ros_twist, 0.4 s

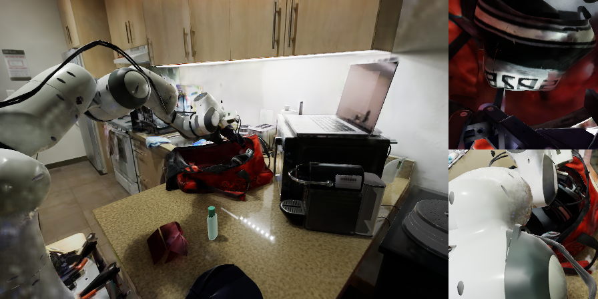R 869 237 171, 63 -5 -77, 13 99 5, 88. Camera 93 -515 530, 63 70 -33, 74 -67 -2

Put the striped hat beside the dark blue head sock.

twist: {linear: {x: 0.016, y: -0.004, z: -0.091}, angular: {x: 0.00, y: 0.00, z: 0.00}}
gripper: {position: 0.088}
